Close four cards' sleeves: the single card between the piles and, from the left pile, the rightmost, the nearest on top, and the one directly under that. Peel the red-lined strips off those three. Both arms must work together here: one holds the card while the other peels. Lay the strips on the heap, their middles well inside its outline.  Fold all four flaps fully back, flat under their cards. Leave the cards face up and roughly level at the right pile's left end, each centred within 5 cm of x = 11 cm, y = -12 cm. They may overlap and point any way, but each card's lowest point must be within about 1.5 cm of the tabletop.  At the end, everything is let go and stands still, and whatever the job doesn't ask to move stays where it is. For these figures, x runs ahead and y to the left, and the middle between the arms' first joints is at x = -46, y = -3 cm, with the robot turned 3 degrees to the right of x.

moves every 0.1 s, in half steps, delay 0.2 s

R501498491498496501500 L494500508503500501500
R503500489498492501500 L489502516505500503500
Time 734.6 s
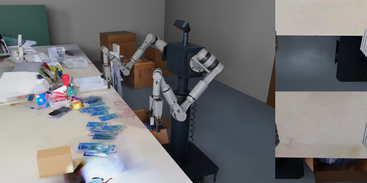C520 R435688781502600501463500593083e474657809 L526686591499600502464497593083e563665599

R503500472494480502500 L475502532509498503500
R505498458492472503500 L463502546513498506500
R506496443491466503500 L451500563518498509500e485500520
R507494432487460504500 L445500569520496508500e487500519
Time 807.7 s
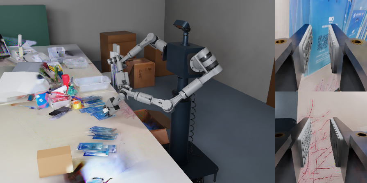C520 R479681700520579441406500467020e465645815 L442702679459567562451427547018e546654607

L520466466
L518458466
L520456472
L521456476
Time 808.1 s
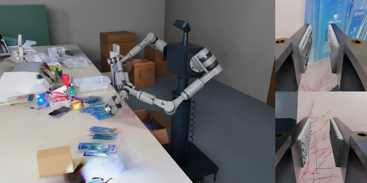C520 R479681700520579441406500467020e465645815 L446697673460568561451428549018e548654601

L521458480
L520460483
L516470486500500500513
L511478490500500500513
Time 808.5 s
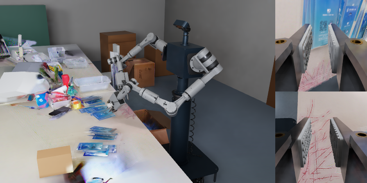C520 R479681700520579441406500467020e465645815 L451687668460568561451428549018e550653596

L506490494500500500510
hold
hold
hold
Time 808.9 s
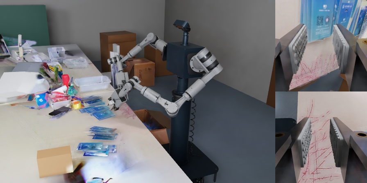C520 R479681700520579441406500467020e465645815 L453683667460568562452427548029e551653593

hold
hold
hold
hold
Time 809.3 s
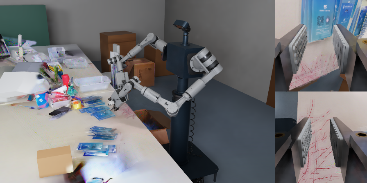C520 R479681700520579441406500467020e465645815 L453683667460568562452427548029e551653593

hold
hold
hold
hold
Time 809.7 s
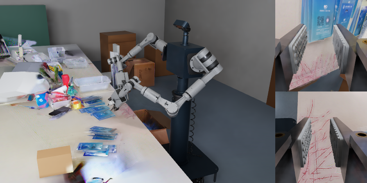C520 R479681700520579441406500467020e465645815 L453683667460568562452427548029e551653593

hold
hold
hold
hold
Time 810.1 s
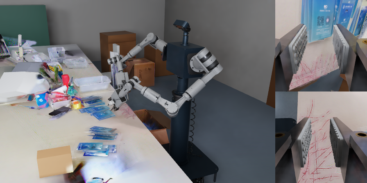C520 R479681700520579441406500467020e465645815 L453683667460568562452427548029e551653593

done
